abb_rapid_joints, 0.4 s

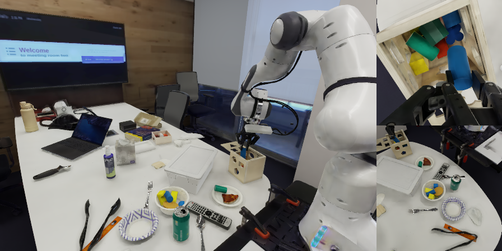R joints -26 34 -8 -119 22 157 -15, 496 -330 170, 11 3 -99, 61 79 9, 30. Camera -35 572 662, 70 -62 -34, -66 -75 2
MoveAbsJ [-26.0,34.4,-7.9,-119.5,21.6,157.3,-15.3], vmax, fine, tool0;
g_MoveTo 29.6;

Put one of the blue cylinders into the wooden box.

MoveAbsJ [-27.6,39.4,-6.0,-117.1,22.8,160.7,-16.8], vmax, fine, tool0;
g_MoveTo 0.0;
